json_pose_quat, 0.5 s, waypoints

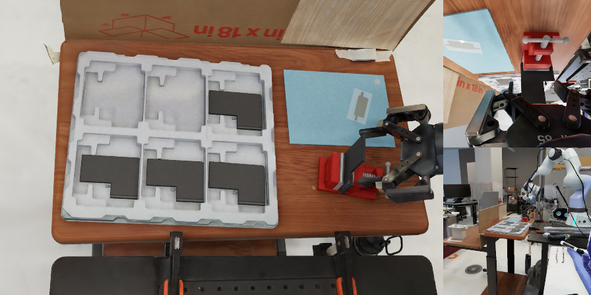R 454 -177 77, 16 73 -66, -98 21 0, 78. Camera 148 200 851, 38 -19 -91, -9 -98 16
{"arm": {"position": [0.454, -0.177, 0.077], "rotation": [0.320, -0.575, 0.707, 0.258], "gripper": 0.078}}

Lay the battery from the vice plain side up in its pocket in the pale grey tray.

{"arm": {"position": [0.454, -0.177, 0.076], "rotation": [0.321, -0.575, 0.707, 0.258], "gripper": 0.038}}
